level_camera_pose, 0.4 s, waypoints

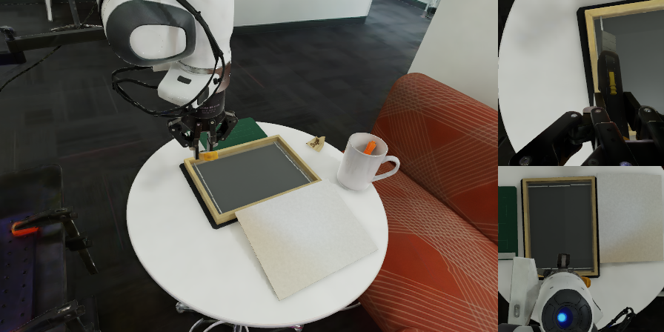R -59 423 502, -3 100 9, 94 0 35, 25. Camera 551, 6 67 74, 100 -9 0
R485606376497600509594500535025

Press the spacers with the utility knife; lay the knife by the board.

R488611377499600500595500531001
